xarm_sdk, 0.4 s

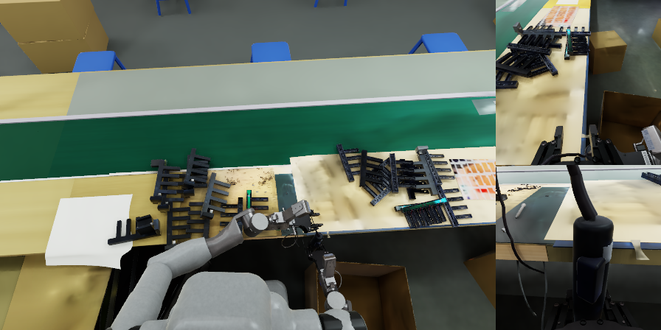R 320 -339 -66, 95 10 -28, 10 -99 -3, 36. L 354 -315 168, 10 -92 -37, -99 -11 0, 33. Camera 35 -49 1203, 48 -1 -87, -6 -100 -2
right.set_servo_cartesian([320.0, -339.3, -66.4, -173.4, -73.6, -0.8])
right.set_gripper_position(437)
left.set_servo_cartesian([354.4, -314.6, 167.6, 179.8, -68.1, -83.8])
left.set_gripper_position(402)

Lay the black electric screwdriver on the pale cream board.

right.set_servo_cartesian([299.8, -349.1, -40.2, -182.3, -68.3, 10.8])
right.set_gripper_position(0)
left.set_servo_cartesian([348.1, -263.6, 187.3, 179.7, -68.6, -83.4])
left.set_gripper_position(609)
